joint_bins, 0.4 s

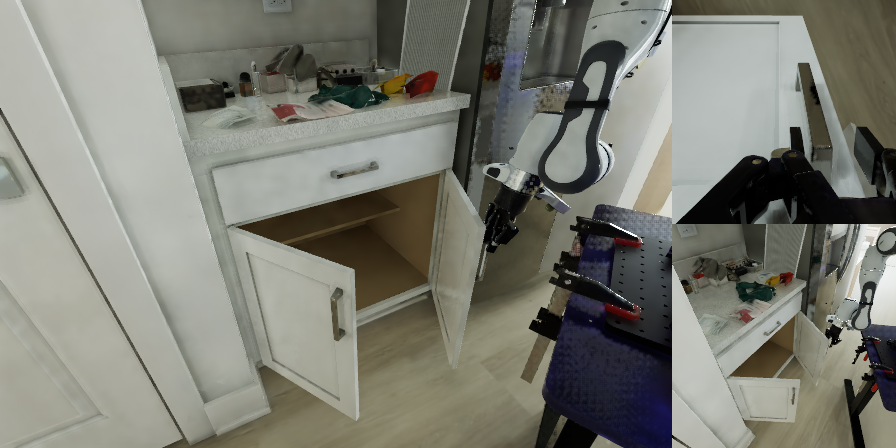R joints -50 53 7 -136 -35 194 -46, 380 -195 -316, 20 14 -97, -55 84 1, 40. Camera 236 605 194, 55 -66 -51, -79 -61 -6

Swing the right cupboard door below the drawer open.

93 90 153 103 116 107 129 115
